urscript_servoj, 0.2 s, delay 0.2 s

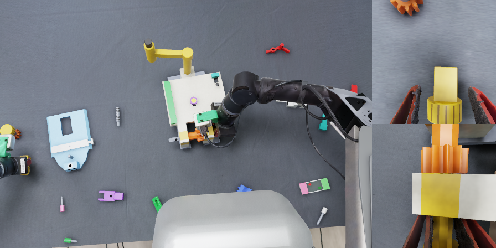R joints 23 156 -83 -2 -73 -23, 398 -69 71, -21 28 -94, 98 9 -19, 18. L joints -10 99 -77 23 45 -29, 365 538 41, 30 -2 -96, -7 -100 0, 48. Camera 169 47 1035, 26 -3 -97, -10 -99 0
servoj([0.4081, 2.7244, -1.4403, -0.0331, -1.2740, -0.3955]) # right
rq_move(210) # right
servoj([-0.1808, 1.7297, -1.3366, 0.4027, 0.7789, -0.5071]) # left
rq_move(131) # left

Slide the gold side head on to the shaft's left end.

rq_move(214) # right
servoj([-0.1603, 1.7449, -1.3549, 0.4103, 0.7597, -0.5152]) # left
rq_move(134) # left
